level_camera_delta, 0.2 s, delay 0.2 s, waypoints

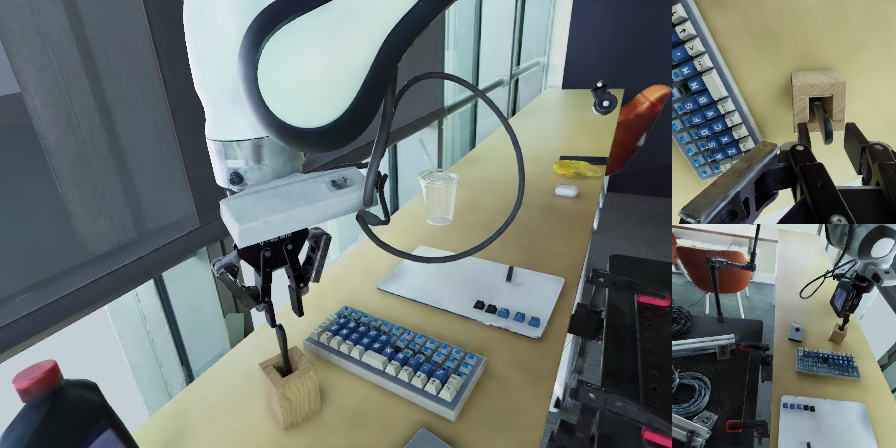R -89 289 403, 0 100 1, -86 0 -50, 32. Camera 450, -4 41 91, 100 9 0

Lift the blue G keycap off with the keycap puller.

R490504508499497501500
